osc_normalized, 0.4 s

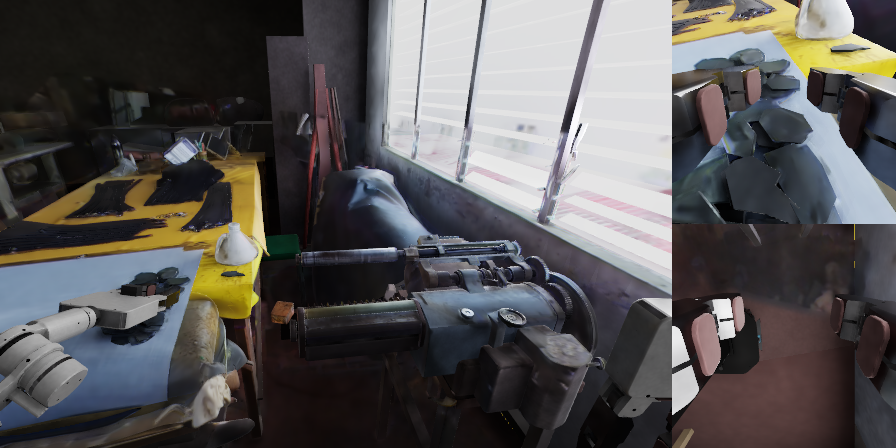R 363 -446 77, 0 0 -100, -5 -100 0, 101. L 857 516 52, 92 -1 -39, -7 -99 -14, 57. Base. Head 0 23. Camera 49 0 599, 92 0 -38, 0 -100 -1

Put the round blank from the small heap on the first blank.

[0.000, 0.000, 0.000, 0.000, 0.000, 0.000, -1.00, -0.019, 0.040, -0.006, 0.010, 0.029, 0.052, -0.22, 0.000, 0.000, 0.000, 0.000, 0.000]
